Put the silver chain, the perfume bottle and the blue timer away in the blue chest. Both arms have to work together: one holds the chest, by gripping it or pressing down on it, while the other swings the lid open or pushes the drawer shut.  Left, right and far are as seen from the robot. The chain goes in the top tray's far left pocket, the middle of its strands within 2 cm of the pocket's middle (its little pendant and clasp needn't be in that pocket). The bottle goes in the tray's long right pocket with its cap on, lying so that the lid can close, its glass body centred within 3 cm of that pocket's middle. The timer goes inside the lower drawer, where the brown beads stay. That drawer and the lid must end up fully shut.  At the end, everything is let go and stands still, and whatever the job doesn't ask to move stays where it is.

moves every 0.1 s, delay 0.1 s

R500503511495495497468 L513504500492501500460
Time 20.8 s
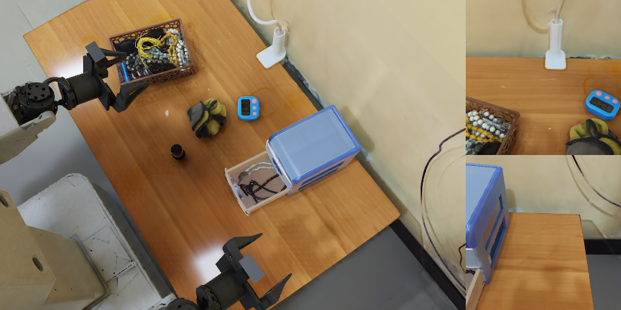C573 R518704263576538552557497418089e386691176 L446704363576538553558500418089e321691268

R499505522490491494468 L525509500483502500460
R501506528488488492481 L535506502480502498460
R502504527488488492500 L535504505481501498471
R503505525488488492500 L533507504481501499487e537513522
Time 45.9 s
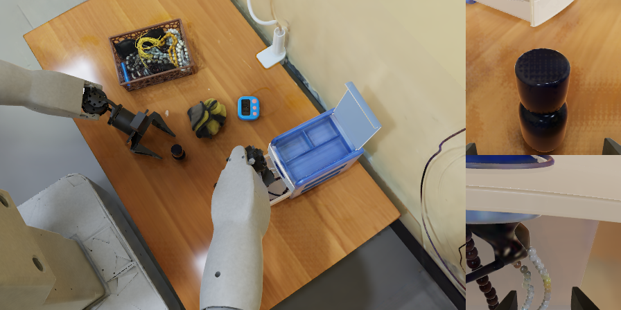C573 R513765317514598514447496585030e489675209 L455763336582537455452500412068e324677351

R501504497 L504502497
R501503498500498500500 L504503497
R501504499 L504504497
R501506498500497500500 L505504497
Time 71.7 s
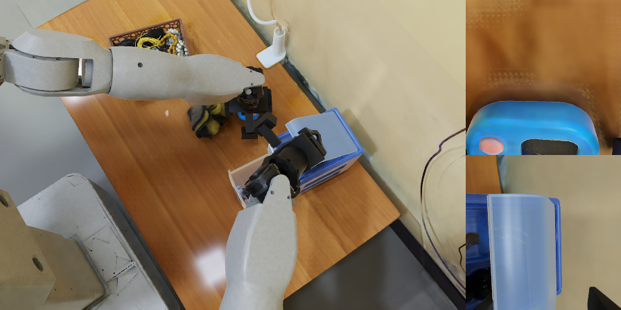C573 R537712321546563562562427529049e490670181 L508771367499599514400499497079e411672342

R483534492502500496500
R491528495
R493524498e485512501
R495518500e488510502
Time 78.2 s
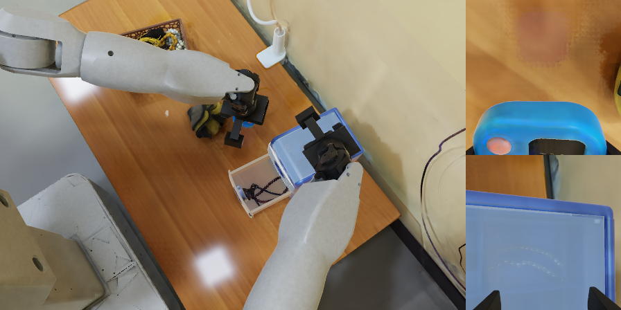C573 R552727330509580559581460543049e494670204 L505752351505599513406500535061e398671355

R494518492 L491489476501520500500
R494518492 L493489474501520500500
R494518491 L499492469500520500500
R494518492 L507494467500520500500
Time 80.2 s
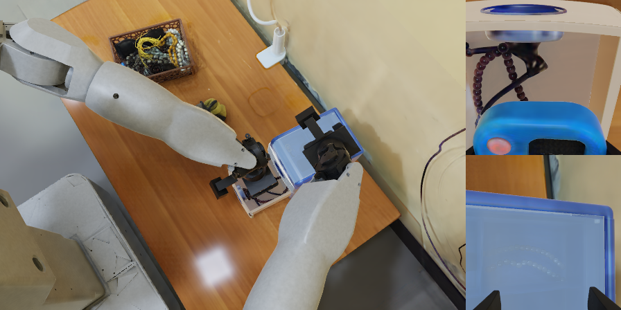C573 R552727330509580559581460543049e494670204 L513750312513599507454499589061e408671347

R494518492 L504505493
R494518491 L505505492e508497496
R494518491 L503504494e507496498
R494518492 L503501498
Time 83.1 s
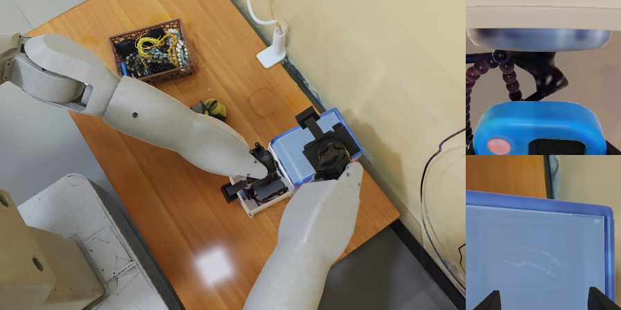C573 R552727330509580559581460543049e494670204 L518764312514599507454500589061e415671340

R494517492 L497504499e502498501
R494518491 L497503499e502497502
R494518491 L497503499
R494518492
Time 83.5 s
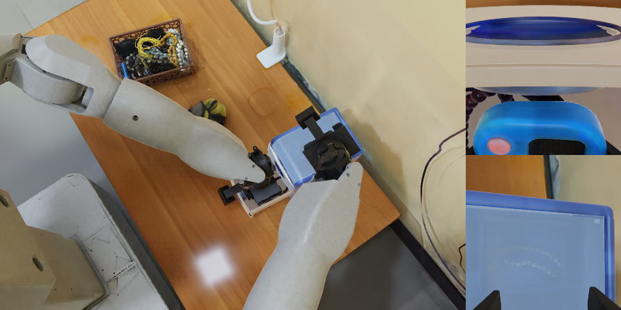C573 R552727330509580559581460543049e494670204 L516766311512599507455499589061e415671340

R494518492 L501499502
R494518491
R494518492
R494518492
R494518492
R494518492 L499501500500500500514
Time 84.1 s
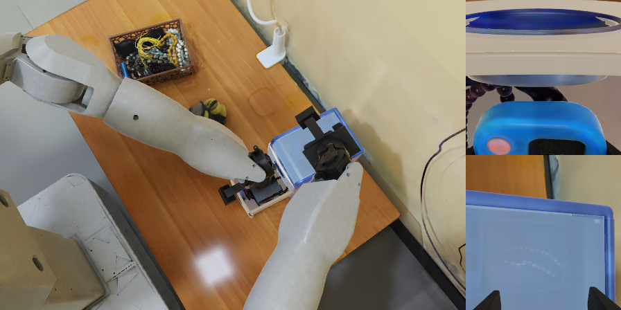C573 R552727330509580559581460543049e494670204 L517766311513599507455499589063e415671340

R494518492 L500500501500500500509
R494518491 L500500501500500500505
R494517492
R494518492
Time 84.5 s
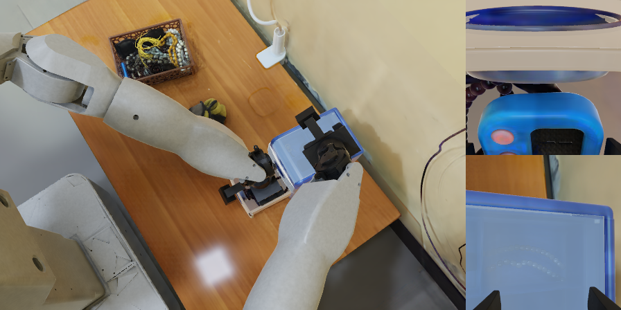C573 R552727330509580559581460543049e494670204 L517766311513599507455499589070e415670341

R494518491
R494518492
R494518491
R494518491
R494518492
R494518492
R493518492
R494518492
R494518491
R494518491 L498485499
R494518492 L496470498
R494518492 L493462497500500499500
R494518491 L492463500502500497500
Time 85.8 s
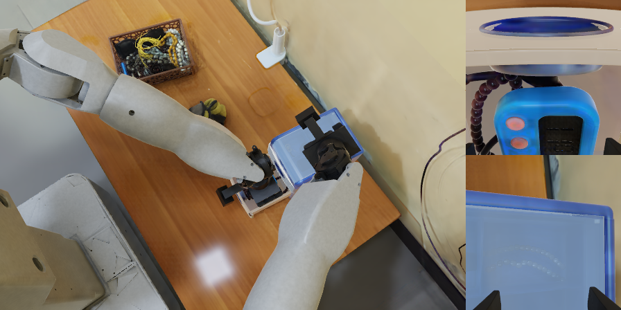C573 R552727330509580559581460543049e494670204 L515757309512599507455499589070e412670344

R494518491 L481479494503500494500
R494518491497501501500 L470494487504500491500
R494518492 L462504484505500491500
R494518492497500501500 L469509488503500497500
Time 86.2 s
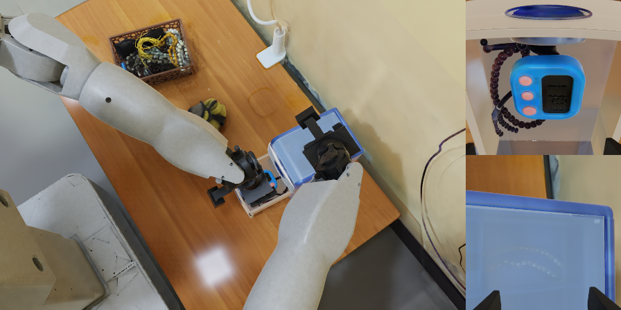C573 R552727330509580559581460542049e494670204 L506751305525596513455500589070e403671351

R494518491497500501500 L473506488503500495500
R494518491497500501500 L474501488505500491500
R494518492497501501500 L471498483505500490500
R494518492497501501500 L476518491505500492500
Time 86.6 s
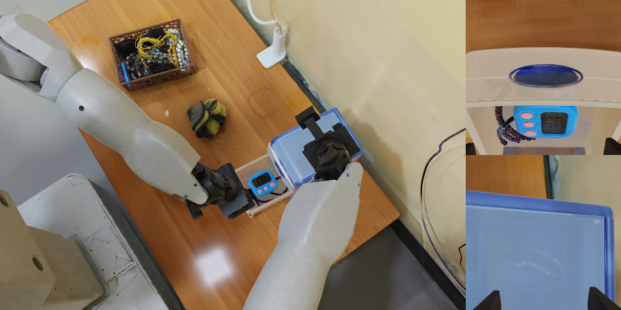C573 R552727330509580559581460543049e494670204 L499750301536592518454500589070e396674352

R494518491497501502500 L487531495505500491500
R493518491497500502500 L500528503504500493500e489514487
R494518492497500501500 L506519504503500496500e495511487
R494518492497500501500 L511509504
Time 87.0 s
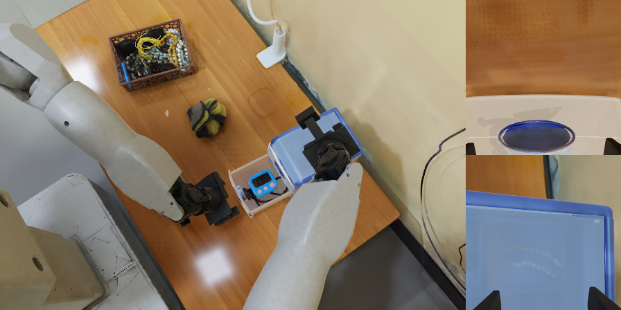C573 R552727330509580559581460542049e494670204 L496762302544587524454499589070e391678350

R494518491497501501500 L514501502
R494518491497501501500 L519498506
R494518491497500501500 L523497511
R494518491497500502500 L525496513
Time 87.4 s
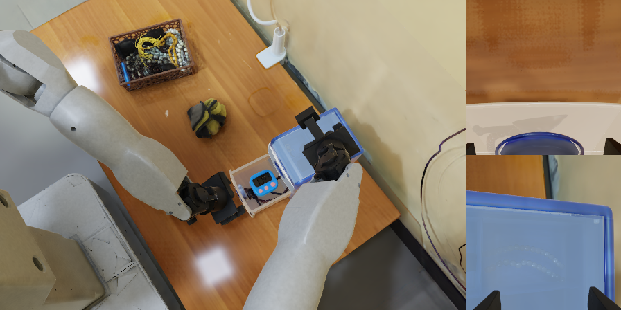C573 R552727330509580560581459542049e494670203 L503762304544587523455499589070e394678348

R494518492497500502500 L525496513
R494518492497501502500 L525497512
R494518492497501501500 L525497512e513499493
R494518491497501501500 L524497511
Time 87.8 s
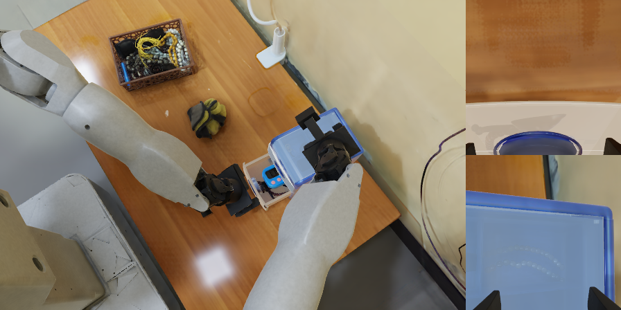C573 R552727330509580560581459542049e494670203 L512762309544587523455499589070e399677346

R494518491497501501500 L524498511
R494518491496501502500 L523498510
R494518491496500502500 L521497509
R494518492496500502500 L517496507
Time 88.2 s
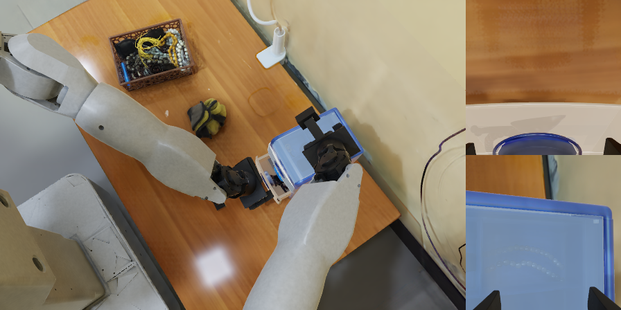C573 R552727330509580560581459542049e494670203 L519762313544586524455499589070e403676344

R494518492497500501500 L514497506
R494518491497501501500 L512498504
R494518491497501501500 L511498505
R493518491497500501500 L508497502
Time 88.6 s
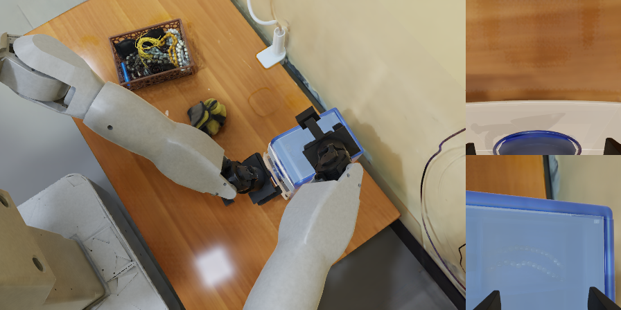C573 R552727330509580560581459542049e494670203 L523762315544586524455498589070e406675343

R494518492497500501500 L507497502
R494518491497500501500 L508498502
R494518491497501501500 L507498502
R494518491497501501500 L507497503
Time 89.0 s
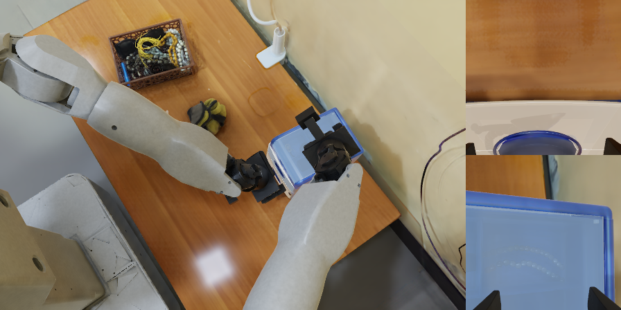C573 R552727330509580560581459542049e494670203 L524762315544587524455498589070e408674342

R494518491496500502500 L508497503
R494518491496500502500 L508497503
R494518492496500502500 L507496503
R493518491496500502500 L506495504
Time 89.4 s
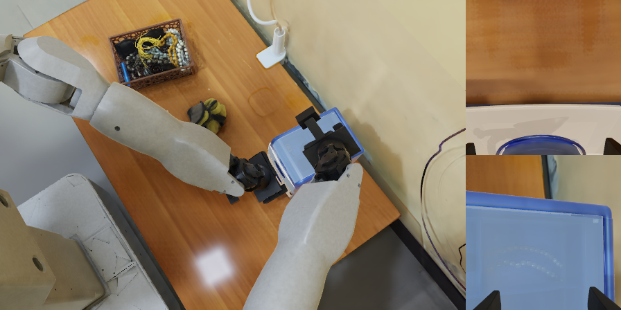C573 R552727330509580560581459542049e494670204 L525763315543587523455499589070e409674342

R493518491496500501500 L506495504
R493518491497500501500 L506495504
R493518491497500502500 L505496504
R492518491496500502500 L504496503
R492518491496500502500 L504496503
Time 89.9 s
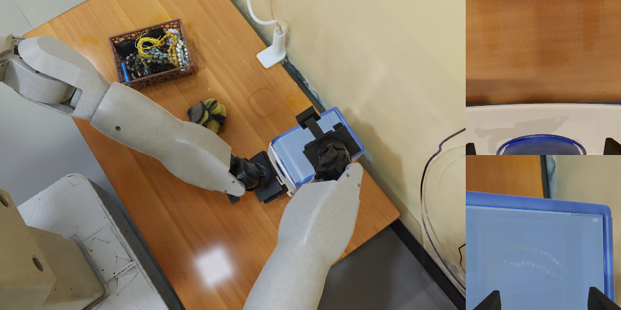C573 R552727330509579560581459542049e494670204 L525763315543587523455499589070e408674342

R492518490496500502500 L504496503
R495511493496500502500 L495495498
R498505496496500502500 L487493494
R500499499496500502500 L477487491
R503493503 L465488490
R504493503 L471496493
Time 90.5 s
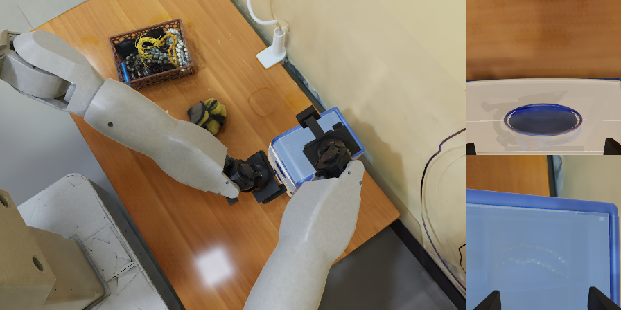C573 R551727330507582557582463544049e495669204 L521754313547585525454499589070e403674347

R505482494 L467494494
R507470485 L461485493
R508460476 L456475487
R515457467 L454477492
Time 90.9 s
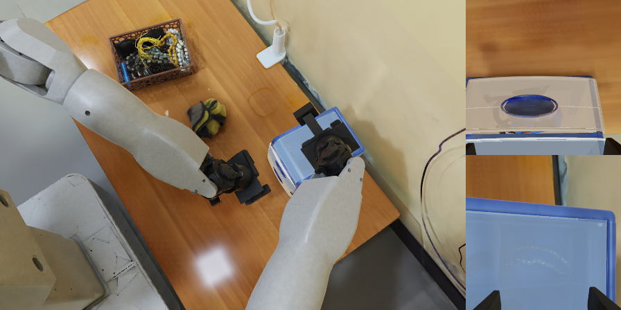C573 R551717325506582557581463545049e497666199 L509745312546585525454499589070e395673353

R511473476 L468490495
R506491489 L483501496
L492507496
R495503503 L493506494
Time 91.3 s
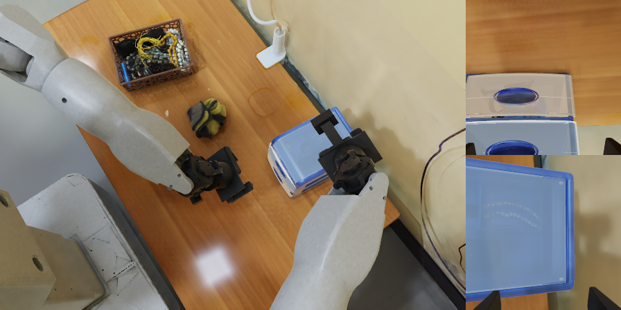C573 R555711320508582557581462544049e499663194 L504743312546585525454499589070e390673357

R498502501 L493505494
L494505495
L497503497
L498502499
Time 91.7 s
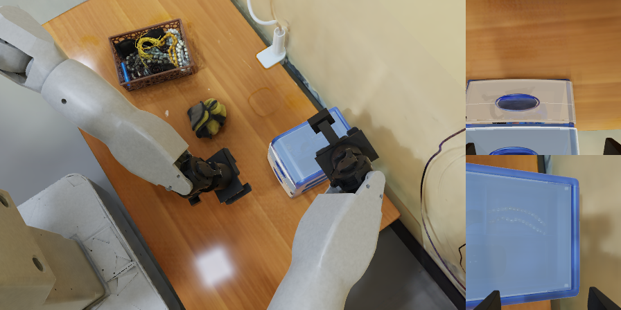C573 R555711321508582557581462544049e499664194 L503744311545586524454499589070e390673357

hold
hold
hold
hold
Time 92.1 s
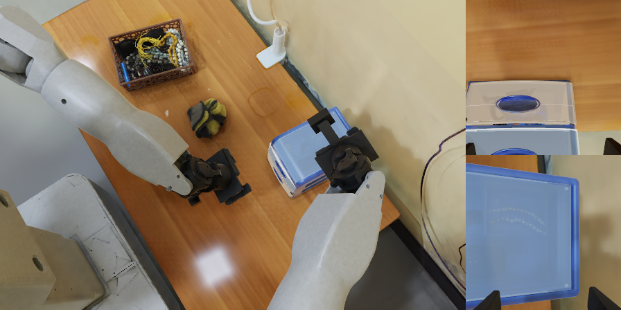C573 R555711321508582557582462544049e499664194 L503744311545586524454499589070e390673357

hold
hold
hold
hold
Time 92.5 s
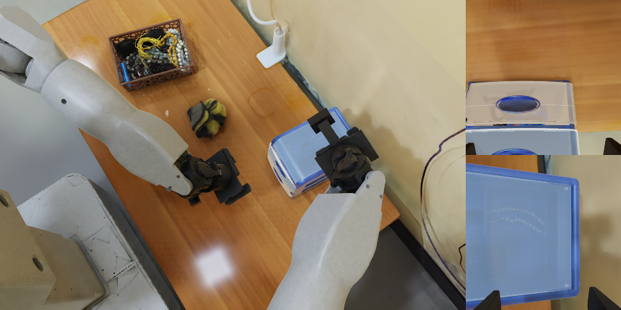C573 R555711321508582557582462544049e499664194 L503744311545586524454499589070e390673357

hold
hold
hold
hold
